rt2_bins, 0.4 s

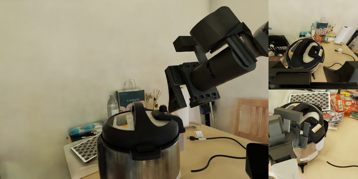R 423 122 322, 88 -19 -44, -19 -98 2, 74. Camera 173 459 434, 81 -57 -13, -58 -81 -6

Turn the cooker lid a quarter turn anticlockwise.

0 191 168 129 114 89 93 0
